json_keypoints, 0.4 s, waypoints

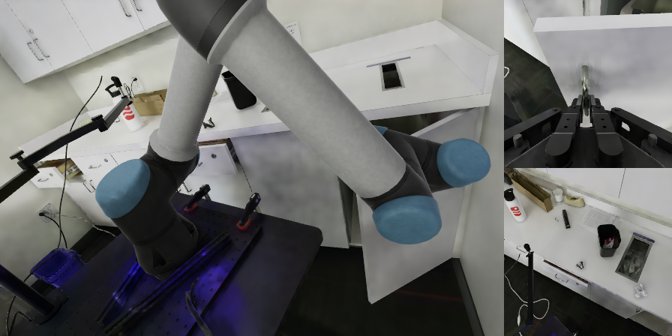R 406 -394 -129, 47 53 -71, 75 -66 0, 8. Camera -154 -511 371, 62 60 -51, 52 -80 -30
{"arm": {"points": [350.0, -458.1, -44.6, 395.6, -385.2, -129.5, 416.7, -403.8, -129.5]}}

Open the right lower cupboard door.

{"arm": {"points": [328.1, -528.2, -46.6, 365.1, -451.2, -131.5, 382.1, -462.0, -131.5]}}
